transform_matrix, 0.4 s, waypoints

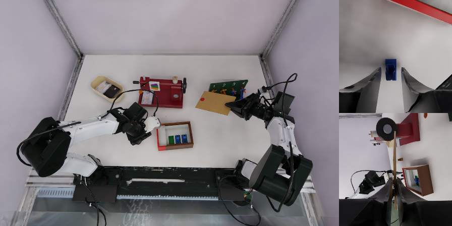R 269 -262 189, 66 68 -33, -15 -30 -94, 3. L 176 146 30, 13 -28 -95, -91 -41 0, 32. Camera -147 -22 874, 48 2 -88, 2 -100 -1
right matrix: 0.737 -0.152 0.658 0.269 -0.668 -0.304 0.679 -0.262 0.097 -0.941 -0.326 0.189; gripper: 0.003
left matrix: 0.392 -0.911 0.128 0.176 -0.866 -0.412 -0.283 0.146 0.310 0.000 -0.951 0.030; gripper: 0.032

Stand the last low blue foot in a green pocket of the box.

right matrix: 0.737 -0.150 0.659 0.269 -0.668 -0.305 0.679 -0.262 0.099 -0.941 -0.325 0.189; gripper: 0.000
left matrix: 0.393 -0.911 0.124 0.175 -0.868 -0.412 -0.276 0.146 0.302 0.001 -0.953 0.032; gripper: 0.000
